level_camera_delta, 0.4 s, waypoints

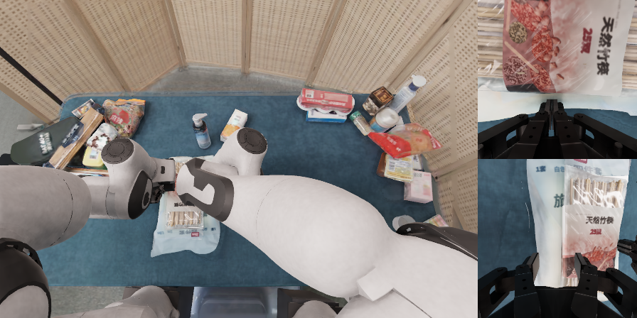R -97 787 228, -37 93 -2, -93 -37 -8, 45. L -269 834 225, 0 100 0, 8 0 -100, 1. Camera 888, -1 93 37, 100 1 0

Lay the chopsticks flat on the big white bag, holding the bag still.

R561491492505481492500 L497478500500500500499
